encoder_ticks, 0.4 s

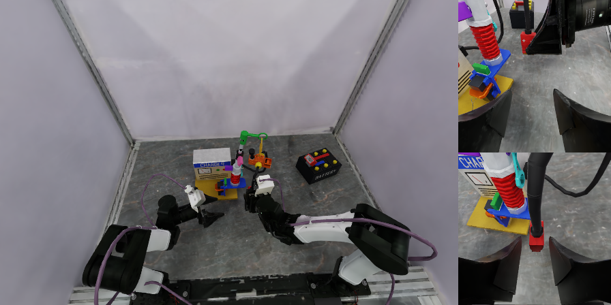R joints 54 91 36 35 38 19, 314 -31 123, 93 25 -27, 22 -97 -12, 42. L joints -12 84 15 62 57 5, 265 103 131, 34 -94 -4, -94 -34 1, 66. Camera -123 67 893, 65 -2 -76, -5 -100 -2
2664,3078,2455,2448,2484,2260,42,1908,3003,2222,2753,2701,2104,66

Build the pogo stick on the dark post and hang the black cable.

2652,3084,2462,2467,2477,2247,41,1908,3003,2222,2753,2701,2104,66
